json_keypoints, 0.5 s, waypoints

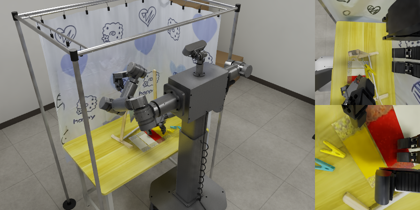R 389 -26 42, -10 -22 -97, -91 -38 18, 84, tips -60 -46 148, -84 -142 146, -60 -161 144, -6 -90 64. L 487 174 475, -28 -14 -95, 83 47 -31, 53, tips -58 80 131, -67 140 126, -44 165 129, -11 105 32. Camera -910 1076 1458, 63 -53 -56, -65 -76 0
{"right": {"points": [400.6, 1.1, 158.5, 436.3, -5.9, 32.8, 341.5, -45.4, 51.4], "thumb": [-59.6, -45.9, 147.6], "index": [-84.3, -142.0, 146.0], "middle": [-60.0, -160.9, 143.5], "ring": [-5.6, -90.3, 64.2]}, "left": {"points": [520.3, 191.2, 589.2, 516.9, 191.2, 463.8, 456.4, 157.0, 486.8], "thumb": [-57.5, 79.8, 130.7], "index": [-66.7, 140.3, 126.3], "middle": [-43.8, 164.6, 129.3], "ring": [-11.2, 104.9, 32.1]}}

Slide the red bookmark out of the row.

{"right": {"points": [399.8, 1.2, 153.3, 437.3, -5.5, 27.6, 340.1, -46.1, 46.3], "index": [-84.2, -141.8, 145.9], "middle": [-59.8, -160.7, 143.5], "ring": [-5.7, -90.2, 63.8]}, "left": {"points": [520.2, 190.9, 589.4, 518.0, 191.6, 463.6, 455.3, 156.2, 487.3], "thumb": [-57.5, 80.0, 130.5], "middle": [-43.7, 164.5, 129.3], "ring": [-11.2, 104.9, 32.2]}}
